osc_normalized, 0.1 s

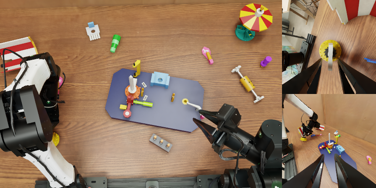R 182 -125 253, 61 73 -30, 76 -65 -2, 26. L 198 357 77, -62 24 -75, 78 34 -53, 39. Camera 30 36 886, 33 -1 -94, -2 -100 0

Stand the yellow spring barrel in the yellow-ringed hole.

[0.000, 0.000, 0.000, 0.000, 0.000, 0.000, 0.43, 0.000, 0.000, 0.000, 0.000, 0.000, 0.000, 0.24]
